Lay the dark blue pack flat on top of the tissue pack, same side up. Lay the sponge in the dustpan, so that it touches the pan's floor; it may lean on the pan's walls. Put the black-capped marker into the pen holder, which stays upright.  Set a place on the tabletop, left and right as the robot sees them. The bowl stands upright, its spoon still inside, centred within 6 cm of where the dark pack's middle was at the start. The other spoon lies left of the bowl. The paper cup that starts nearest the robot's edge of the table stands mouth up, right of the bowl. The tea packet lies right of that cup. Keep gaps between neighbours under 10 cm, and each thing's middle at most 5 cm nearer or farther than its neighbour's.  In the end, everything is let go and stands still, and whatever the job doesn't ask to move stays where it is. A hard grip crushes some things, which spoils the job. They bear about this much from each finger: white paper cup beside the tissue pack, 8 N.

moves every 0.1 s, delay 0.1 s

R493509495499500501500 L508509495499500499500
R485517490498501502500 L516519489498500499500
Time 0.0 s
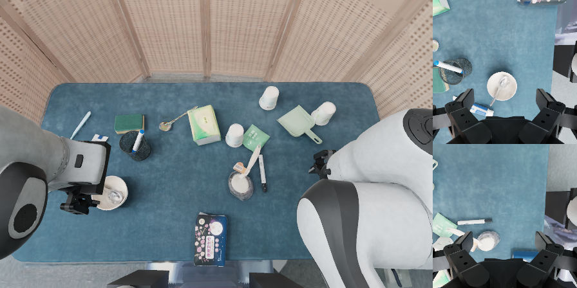C569 R561640273502600499499499400085e557554156 L435638278501600502498502400085e432554158

R471535481494502505460 L532537479493499496460
R457550473491503508460 L547552470490499494460
R448562467487504510460 L556563465485498491460
R445567465485505512460 L558568463482498490460
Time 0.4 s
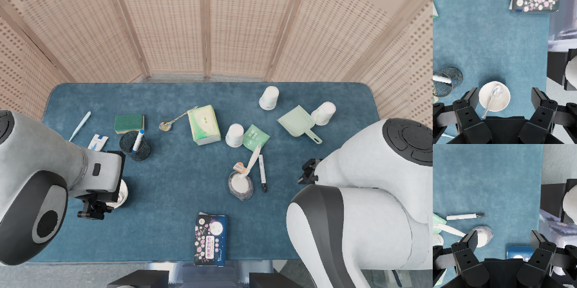C569 R554648268497600493499492400068e557553157 L442646272505600495498495400068e431554160

R445569465482506513469 L558570463479497489469
R446568466481507514478 L557570464478497489478
R446568467480507513487 L557570465477497489487
R447568467480507513500 L557571465477497490495
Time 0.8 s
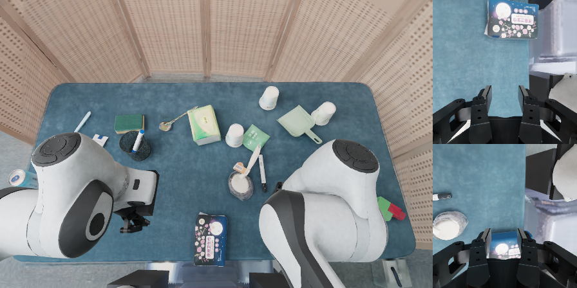C569 R538666258482596476496475403035e559550167 L459664261517596477497477403035e430550170

R451568469482505511500 L553572467479498491500
R456568471484504510500 L549573469482499492500
R469561477488502507500 L536566475486500494500
R479554483492501505500 L524559481489500496500
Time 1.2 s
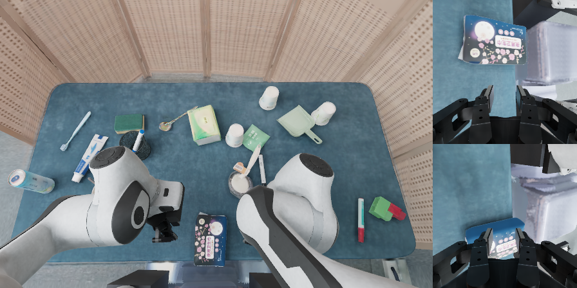C569 R524684248470587462495458409032e558546187 L475682251527588460496460409032e433546191

R489537490495500502500 L513540490493500498500
R494522496 L508524497496500499500
R495510501 L507511502
R495503503 L507505503
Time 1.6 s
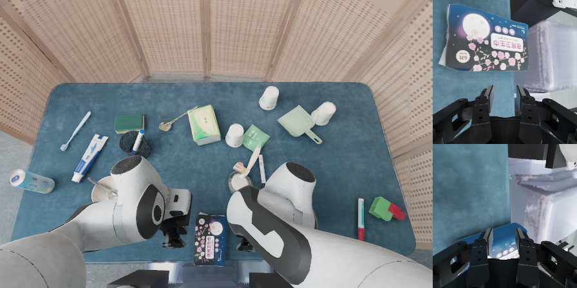C569 R521694244468584456495452412032e555547201 L478694246528584454496453412032e438547205

R495502503 L507503502
R495502501 L506504501
R496502500 L505504500
R498503500 L503504500
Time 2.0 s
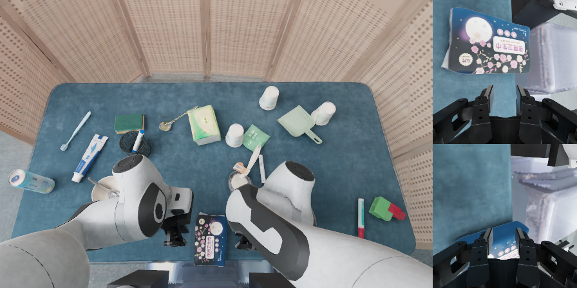C569 R520694245468584457495453412032e554547202 L479694247528584454496453412032e439547207

R499502499 L501504500
R500502500 L500502500
hold
hold
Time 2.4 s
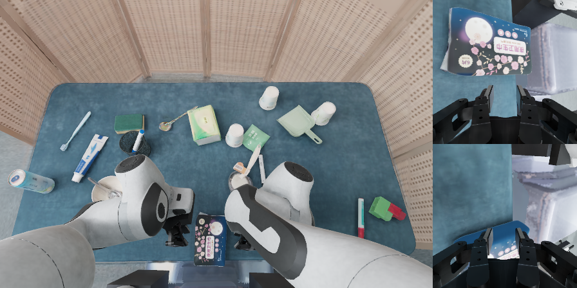C569 R520695245467584457496453412032e554547202 L479695247528584453495453412032e440547208

hold
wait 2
R499509500 L501509500
R497519500 L502518499
R496530499 L504529498
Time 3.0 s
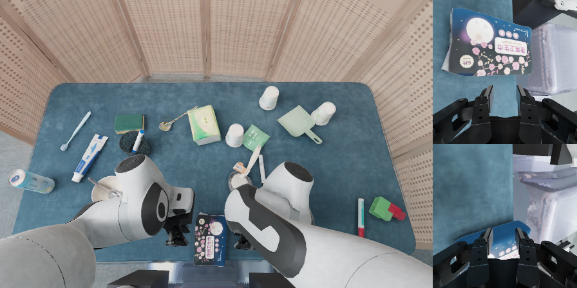C569 R519696245467584457495453412032e554547204 L480696248529584454496453412032e440548209

R495537498 L504538497
R493534498 L506536497
R491529500 L508530498
R489519501 L511520500
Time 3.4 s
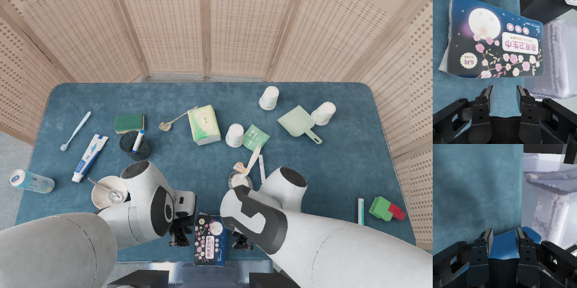C569 R518704245467584458495454412032e550549213 L481704247529584455496454411032e444550217

R487511502 L512511502
R487504502 L512505502
R488501502 L511502502
R492500502 L507501501
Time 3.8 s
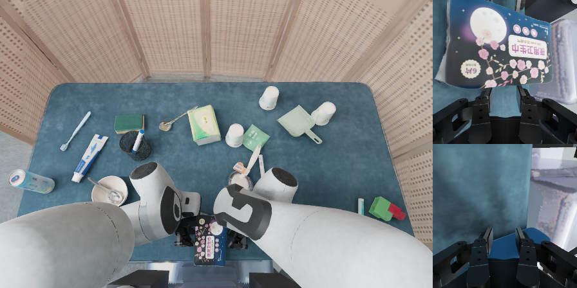C569 R515708245467584456495453412032e548551219 L484708246528584453495453412032e447552222

R495500501 L504501501
R497492502 L503493501
R497484502 L503486502
R496468509 L502469508500498500500
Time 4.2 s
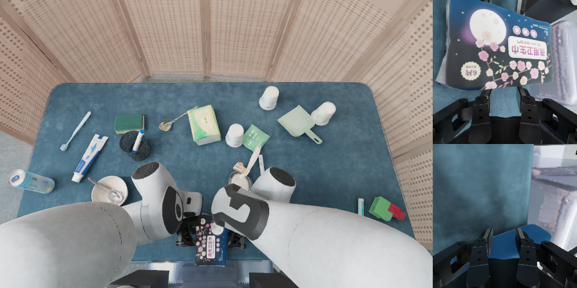C569 R514708245467584457496453412033e547551218 L485708247529584454495453412032e447552222

R496452515500500500500 L501453514
R496441529500499500500 L499442527499498500500
R495435542500499501500 L496437539499497500500
R495440554499498500500 L495442550499496501500
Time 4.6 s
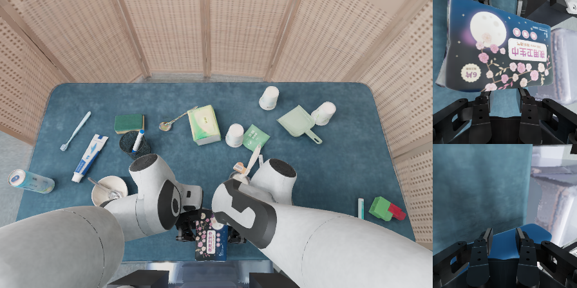C569 R514700251468585457498454411033e550549214 L485699252529584455496454411032e444550217

R494448560 L494451556498495501500
R494460564497497499500 L494462559498495502500
R494470565496497499500 L494471561497496502500
R494480567495496498500 L494480562496496502500
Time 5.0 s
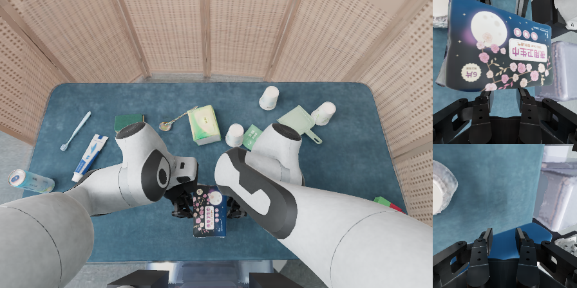C569 R512686269468585459501457410033e552549212 L484686269533585459500457410032e440549214

R494487569494496497500 L495486564495496502500
R494492570494496497500 L495491566495496503500
R494494572494496497500 L495493568494496503500
R494495573494496497500 L495494569495497503500
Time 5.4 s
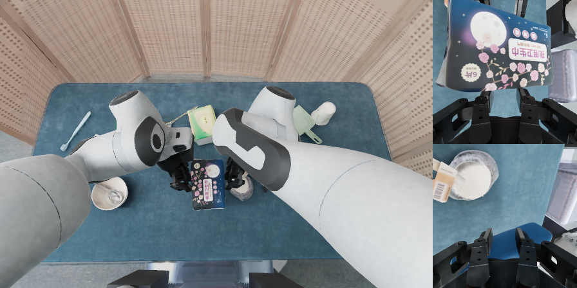C569 R511681290469586458505458410033e550553223 L482681288535585461504457410032e441551222

R495494574494496497500 L495494569495497502500
R495495574495496497500 L495495570495496502500
R494495575495496497500 L495495570495496502500
R494496575495496497500 L494496571495496503500
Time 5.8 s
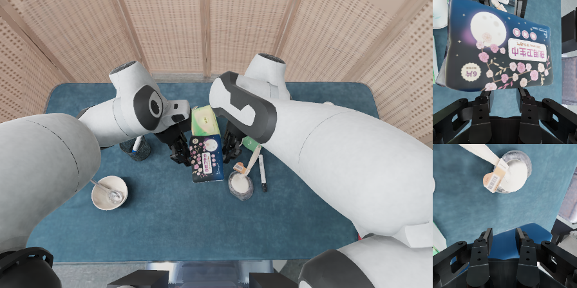C569 R509680311471585456509457410033e548562239 L481680308537585462507457410032e442558235

R494497576495496497500 L494497571495496503500
R495499575495496497500 L495498570495497503500
R495500574496496497500 L495500570496497503500
R496503568496497497500 L496502564496497503500
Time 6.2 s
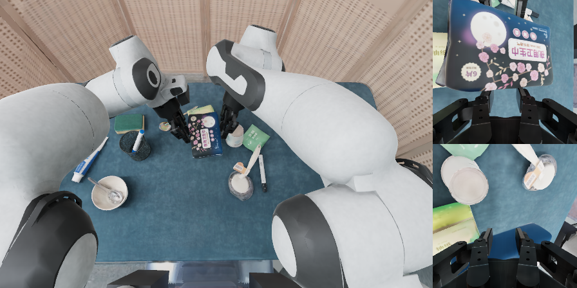C569 R508680331474585454514456411033e546577253 L479680328539584463511456411032e443567247

R496505562496498497500 L496504558496497503500
R497509550496499497500 L497508547496497503500
R497510544498499497500 L497512539497498503500
R497499536 L497508527497498503500
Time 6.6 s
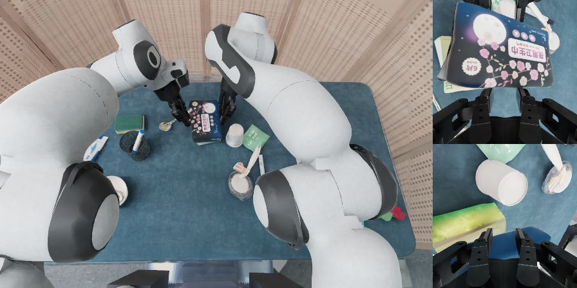C569 R507686345476583449517452414033e544597265 L479683342540584463513454412032e443577258

R498486529503501498500 L497503517498499503500
R499476521503502498500e502527506 L498496510498499503500
R500476511501503498500 L499491504497500502500
R501482505500503498500 L500489501497500502500
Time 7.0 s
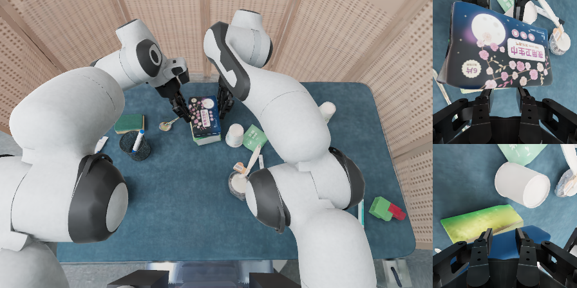C569 R506688352478584450519454413033e544612270 L478687348540584463514455412032e443583262

R501488502499504498500 L499490501497500502500
R501493501499503498500 L499492501
R501496501 L500495501
R501498501
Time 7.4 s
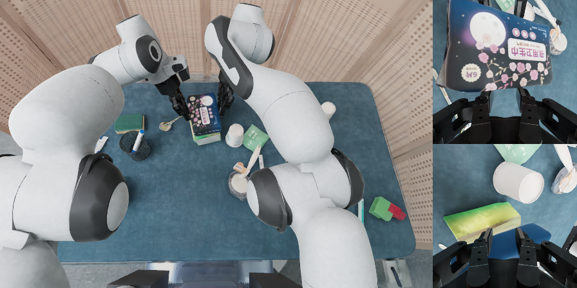C569 R506685353477584451516453413033e544613270 L478684348538584462515453413032e443584262

hold
hold
hold
hold
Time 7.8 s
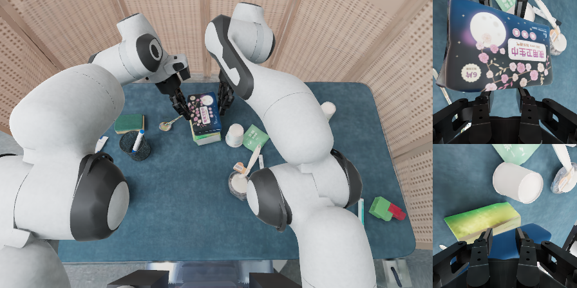C569 R506685353478584451515453413033e544614270 L478684348538584461515453413032e443584263

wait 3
R499506498 L498506498
R498513497 L497513497
R498518497 L497518497
R498522498 L497521498
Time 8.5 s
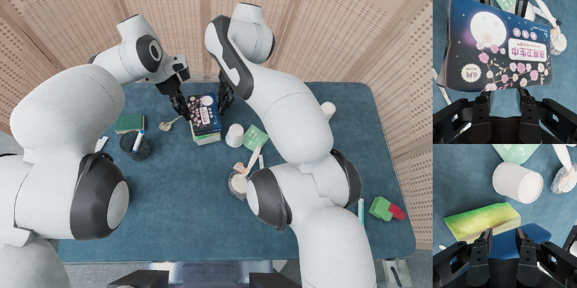C569 R506685353478584450515452413033e544614270 L478685348538583461515452414032e443585263

R498518499 L498517499
R498513500 L498512501
R502508502 L495507501
R506505503 L492504501503500500500
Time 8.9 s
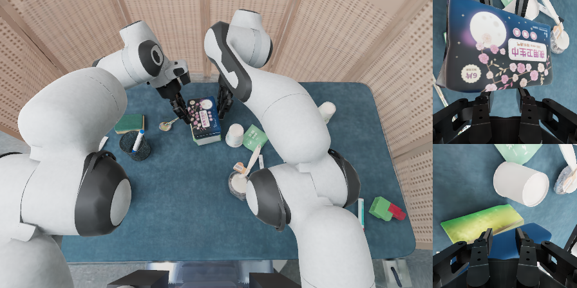C569 R506689352478583449514451414033e544615271 L478689347538583459516450415032e443586264

R510503504 L488502501503500500500
R513502504 L486501500503500500500
R513502504 L487501500503500500500
R512502504 L488501499503500500500
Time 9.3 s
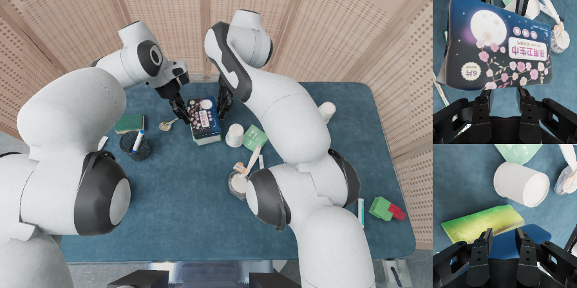C569 R506689352478583449514451414033e544615271 L477689347538583459516450415032e442587264

R511502503 L489501499503501500500
R510502503 L490501499503501500500
R510502503 L490501499503501500500
R510502503 L489501499503500500500
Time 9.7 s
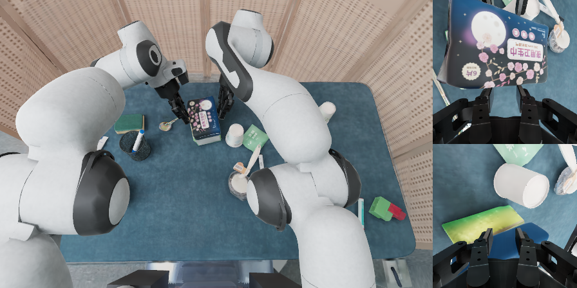C569 R507689352477583450514452414033e545615271 L477689347539583459515451414032e442586264

R510502502 L490501498
R508501500 L492500497
R506500498 L495499496
R504499498 L498499497
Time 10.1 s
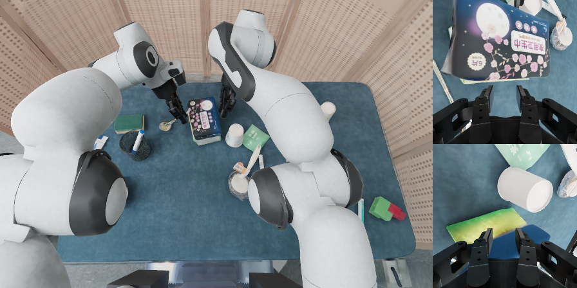C569 R508690353477584451515453413033e545615271 L474690347539583461515452413032e441585264

R502498498
R500498499
hold
L501502501
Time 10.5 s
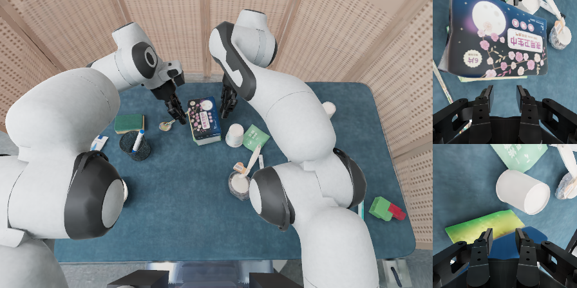C569 R509689353477584451515453413033e546613270 L474689346539584461516453413032e441584263

L501501501
R499502500 L501501501
L501501502
L501501502
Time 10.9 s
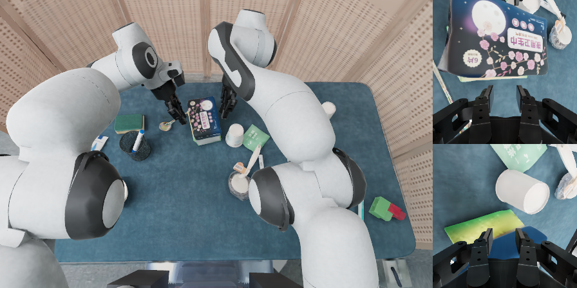C569 R509690353478584451515453413033e545613270 L474689346539584461516453413032e441584263

L501501502
L500501502
L500501502
R502488501 L498488502
R503477501 L497475501
R505462501 L496456501501500501500
R507451500501501499500 L494441499
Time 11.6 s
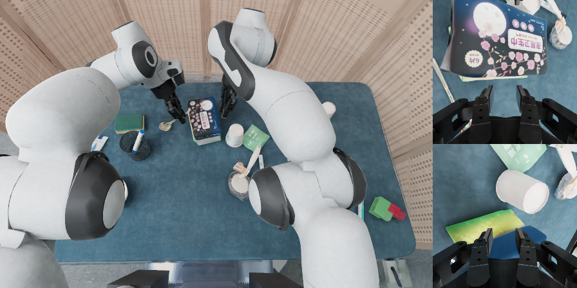C569 R509688353478585451515454413033e545611270 L474688347538584462516454413032e441583262

R511455494503502497540e504448485 L495441496501500503500
R513465488505503495540 L496449494501500505500
R515484478508505492540 L498468493500500505500
R515500470511507490536 L499485491498500504500
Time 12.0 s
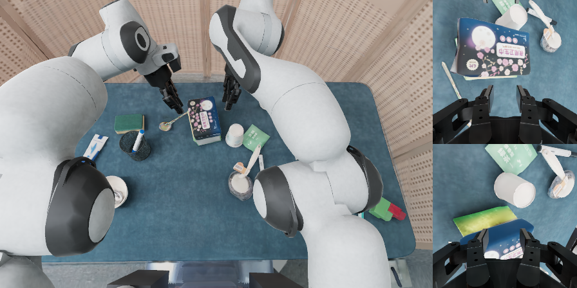C569 R512677355479588458513459410048e546601267 L473672349537586466516458411032e441577258

R517513460514508488527 L499497490497500502500
R520525444513510486519 L497502489497500502500
R525545424512512484511 L496502490497500502500
R530569404510514483500 L496500492497500502500
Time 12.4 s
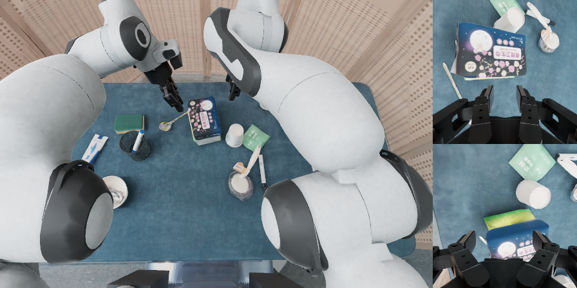C569 R514667363485598486504487401079e545581256 L473670348536587466516458411032e441576257

R530590400506514485500 L498498494
R528602402503513487500 L499497495
R524592408496510490500 L500496497
R519569426493507494500 L500497498
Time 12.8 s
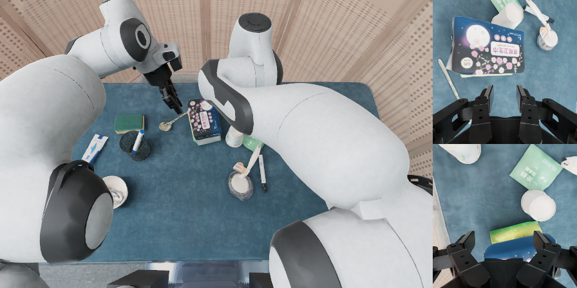C569 R518678352496600504493504400080e543567244 L472670347535587464517457411032e441575257

R510530462497505497500 L500498499
R503499491501504500500
R499486502502503500500
R497486504502503500500
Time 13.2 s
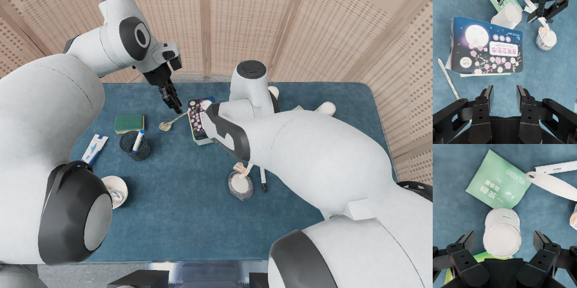C569 R523693337500600499491499400080e542565242 L472669347535587464517457412032e441575256

R497492501
R498500498
R499506497
R500507498
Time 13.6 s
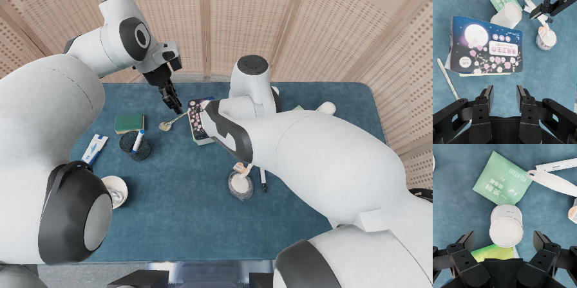C569 R522689338500600501488501401080e543564239 L472670346535587464517456412032e441575256

R501506500
R501504502
R500503503
R500502503
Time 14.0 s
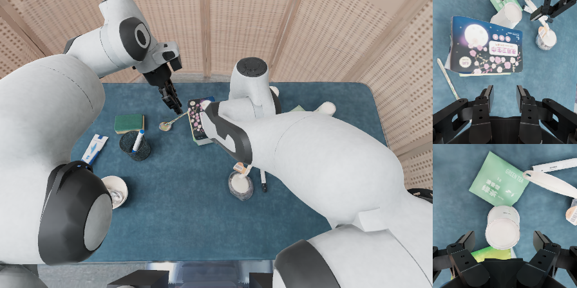C569 R522690337500600500488500401080e543564239 L472670346535587464517456412032e441575256

R499502503
R499501504
R499500504
R499499504
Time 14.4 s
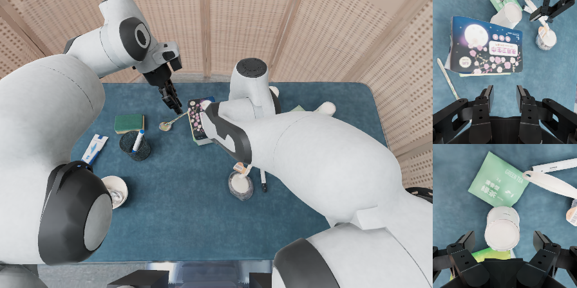C569 R522691337501600500488500401080e542564240 L472670346535587464517456412032e441575256

R499499503
hold
hold
hold
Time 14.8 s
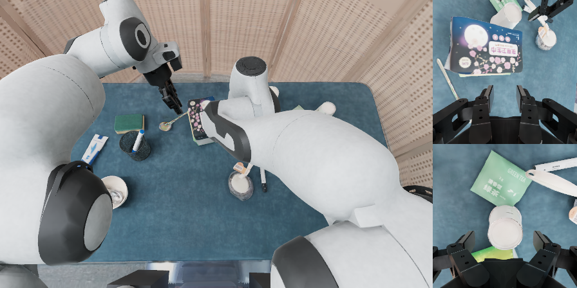C569 R522691338501600500488500401080e542564240 L472670346535587464517456412032e441575256

hold
hold
R500513499
R499526500
R499539500
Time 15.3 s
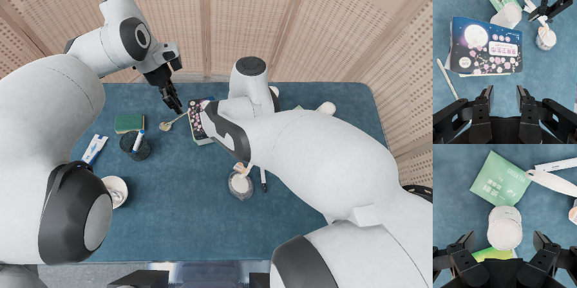C569 R522692338501600499488499401080e542565241 L472670346535587464517456412032e441575256

R498547502
R497543505
R495537506503500502500
R494522507503500502500
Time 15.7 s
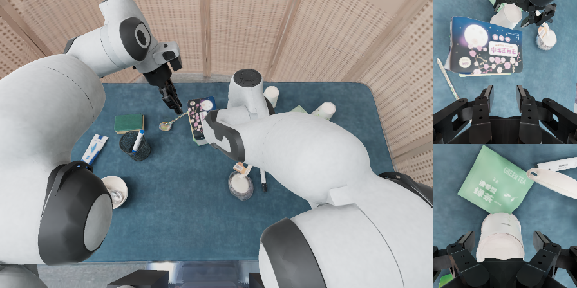C569 R523704336503600497488498401080e540569246 L472670346535587464517456412032e441575256

R493510507503500503500
R493502502503500503500
R493498497503500503500
R492498491503505503500
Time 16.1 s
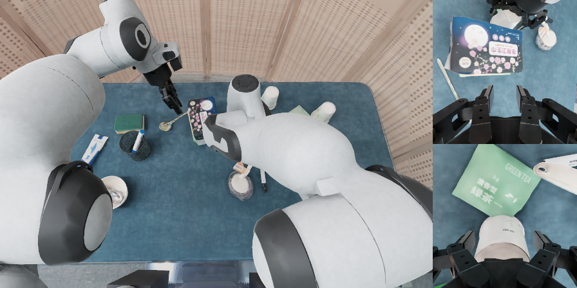C569 R523708337503600497489498401080e539572248 L472670346535587464517456412032e441575256

R492498486503509503500
R490498480503515503500
R490497475503520503500
R488495469503525503500
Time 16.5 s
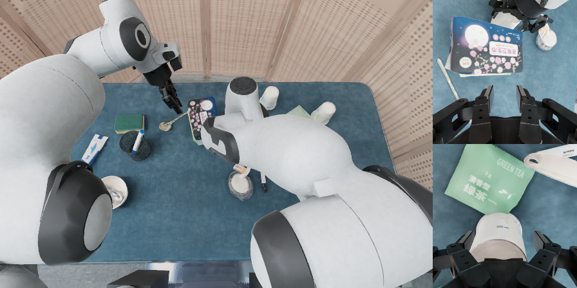C569 R521709335503600497481498402080e538572247 L472670346535587464517456412032e441575256

R487493465503528502500
R484493462503531502500
R482493461503532502500
R480493463503533502500
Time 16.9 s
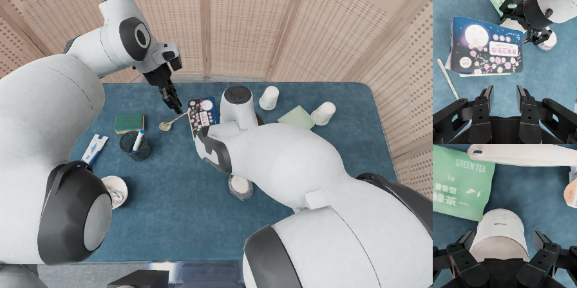C569 R517709328503600497456499410080e535570244 L472670346535587464517456412032e441575256

R479493465503533502500
R478493467503533503500
R477493470504533503500
R476493473504533502500
